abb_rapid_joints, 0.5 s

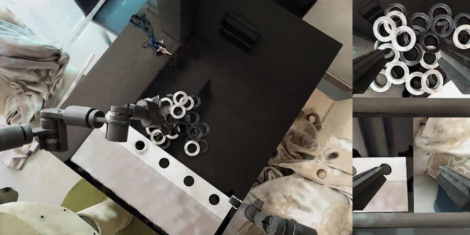R joints -50 59 86 -105 41 140 15, 398 -428 130, 0 -1 -100, 0 -100 1, 78. L joints -130 -109 147 -76 -14 91 -27, 529 10 88, 33 -25 -91, -60 -80 0, 78. Camera 365 -145 1202, 16 11 -98, 58 -82 0
T_ROB_R: MoveAbsJ [-49.8,59.5,86.5,-104.8,40.7,140.2,15.5], vmax, fine, tool0;
T_ROB_R: g_MoveTo 77.6;
T_ROB_L: MoveAbsJ [-130.5,-109.4,146.8,-76.1,-14.2,90.9,-27.1], vmax, fine, tool0;
T_ROB_L: g_MoveTo 77.6;

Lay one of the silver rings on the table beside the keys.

T_ROB_L: MoveAbsJ [-126.6,-112.2,151.0,-67.8,-3.0,79.5,-39.8], vmax, fine, tool0;
